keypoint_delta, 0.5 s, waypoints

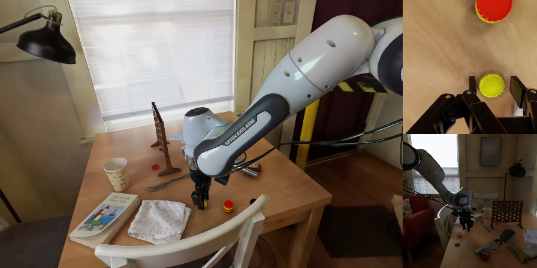R -23 565 552, 1 100 1, -32 1 -95, 46. Camera 584, -3 47 88, 100 6 0

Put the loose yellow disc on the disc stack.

R497503500500500504497500496
